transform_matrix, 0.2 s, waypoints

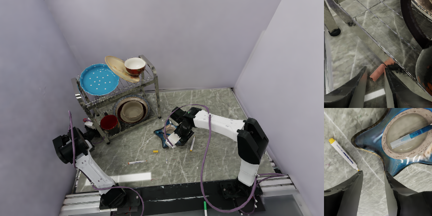R 287 -52 97, 1 18 -98, 71 69 13, 38. L 442 492 23, 93 -31 -21, -31 -95 -1, 30. Camera -97 78 850, 63 -2 -78, -7 -100 -3
right matrix: -0.706 0.708 0.009 0.287 0.698 0.694 0.177 -0.052 0.120 0.131 -0.984 0.097; gripper: 0.038
left matrix: 0.193 -0.314 0.930 0.442 -0.073 -0.949 -0.305 0.492 0.979 -0.009 -0.206 0.023; gripper: 0.030

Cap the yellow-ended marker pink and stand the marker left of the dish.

right matrix: -0.902 0.430 0.034 0.266 0.431 0.902 0.025 -0.095 -0.020 0.037 -0.999 0.070
left matrix: 0.193 -0.328 0.925 0.441 -0.069 -0.945 -0.320 0.490 0.979 -0.002 -0.205 0.022
